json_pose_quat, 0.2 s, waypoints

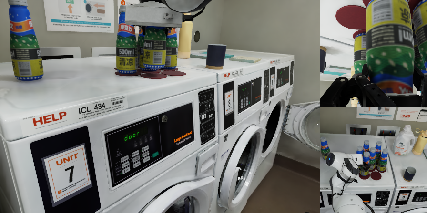R 685 -100 140, 48 -62 -62, 79 61 0, 61. Camera 202 432 145, 61 -72 -33, -75 -66 5
{"arm": {"position": [0.685, -0.100, 0.140], "rotation": [0.393, 0.397, 0.807, -0.191], "gripper": 0.061}}

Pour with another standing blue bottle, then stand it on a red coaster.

{"arm": {"position": [0.688, -0.101, 0.118], "rotation": [0.396, 0.393, 0.806, -0.199], "gripper": 0.021}}
